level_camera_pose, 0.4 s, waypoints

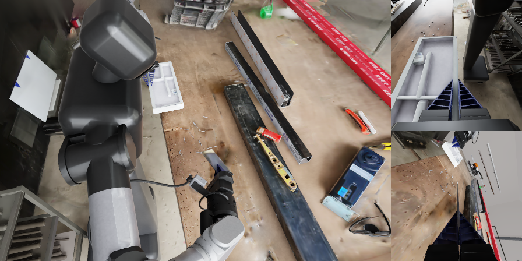R 81 776 444, -6 31 95, 47 -83 30, 4. L -229 812 934, 19 60 -78, -97 1 -23, 14. Camera 871, 0 79 62, 100 0 0
R520694361494531595547417530004 L443703484519560422403501477014

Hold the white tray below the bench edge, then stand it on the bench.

R520694361494531595547417530000 L417707452518560422403499477000
